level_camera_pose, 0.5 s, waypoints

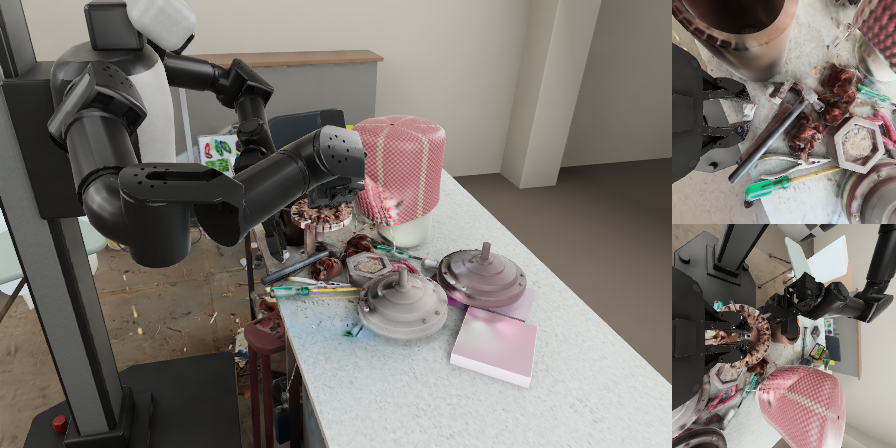R -23 496 980, -17 65 74, 98 1 22, 12. L -129 705 1104, 24 97 -2, -9 0 -100, 32. Camera 720, 1 49 87, 100 -2 0
R494624495483565574598501522012 L468676526524597498491500400032

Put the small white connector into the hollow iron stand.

R494624495483565574598501522000 L466646530516599499492500400000
